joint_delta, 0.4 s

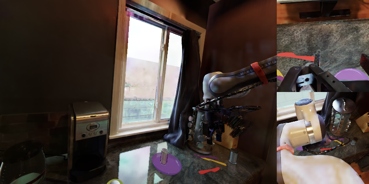R joints -4 -39 -2 -156 -3 109 0, 290 -36 257, -17 0 -99, 8 100 -1, 74. Camera 41 577 528, 86 -51 -10, -50 -86 8

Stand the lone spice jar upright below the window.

R452531419496439564392499
